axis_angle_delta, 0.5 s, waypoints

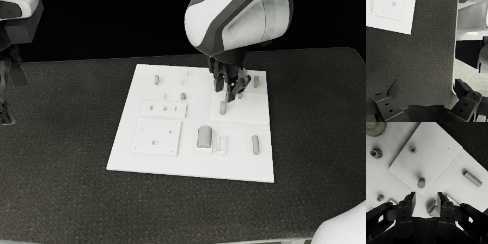R 509 -128 113, 0 1 -100, -88 -47 -1, 35. L 323 255 296, -4 -1 -100, -100 -1 4, 85. Camera -124 14 706, 67 -4 -74, -8 -100 -1

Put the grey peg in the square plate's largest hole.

right position: 1.5 -0.4 -2.4; rotation: -0.09 0.00 1.00 6.6; gripper: 3.5
